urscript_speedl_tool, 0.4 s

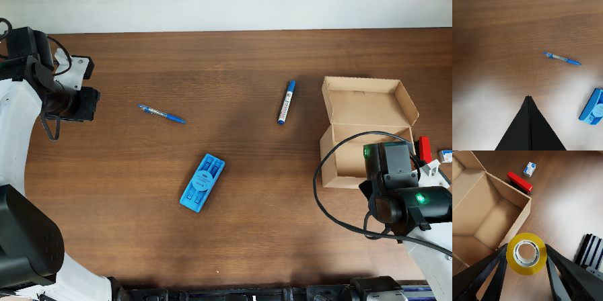R 346 646 145, 48 83 28, 49 1 -87, 54. L -303 628 334, 4 95 32, 100 -1 -9, 0. Camera 791, 1 94 35, 100 -1 0

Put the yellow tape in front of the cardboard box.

speedl(in_tool([-0.126, 0.004, 0.175, -0.01, -0.02, 0.00]), a=5) # right
rq_move(154) # right
speedl(in_tool([0.000, 0.000, 0.000, 0.00, 0.00, 0.00]), a=5) # left
rq_move(255) # left
